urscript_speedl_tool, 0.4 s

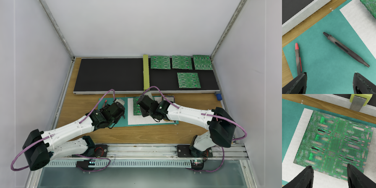R 31 826 399, -22 80 56, 93 1 36, 39. L -158 834 378, 4 76 64, 85 30 -42, 51. Camera 950, 0 86 51, 100 0 0

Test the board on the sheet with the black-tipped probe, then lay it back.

speedl(in_tool([-0.005, -0.136, 0.037, 0.03, -0.09, -0.08]), a=5) # right
rq_move(147) # right
speedl(in_tool([-0.059, -0.098, 0.001, -0.26, -0.03, -0.38]), a=5) # left
rq_move(139) # left
